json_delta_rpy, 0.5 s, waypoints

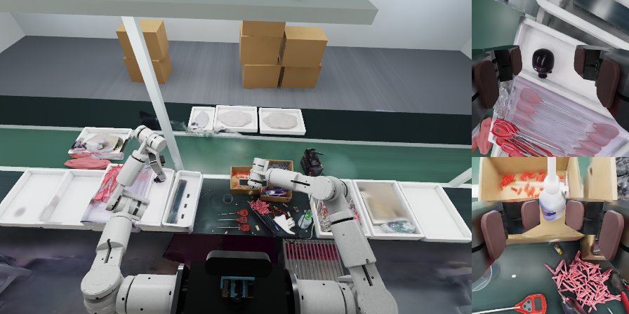R 696 -90 122, 55 -4 -83, -7 -100 0, 27. L 678 468 230, 20 8 -98, -92 -33 -22, 82. Camera -80 15 1358, 62 0 -78, 3 -100 2

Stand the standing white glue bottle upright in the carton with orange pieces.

{"right": {"position": {"x": 26.3, "y": 6.3, "z": -54.1}, "rotation": {"roll": 0.3, "pitch": 0.5, "yaw": -0.2}, "grip": 0.26}, "left": {"position": {"x": 0.0, "y": 0.0, "z": 0.1}}}
